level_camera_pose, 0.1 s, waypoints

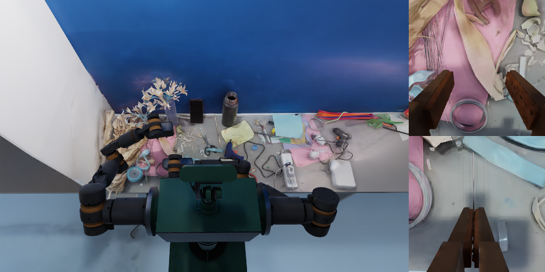R -138 1207 483, -1 98 21, 100 0 3, 0. L -237 1130 631, -4 98 20, 99 1 16, 39. Camera 1266, -1 87 49, 100 1 0
R466802371499598521600500503000 L441783408496598520599501516039

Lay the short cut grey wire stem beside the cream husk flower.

R465802370498598521600501504000 L441783408496598520599501515040
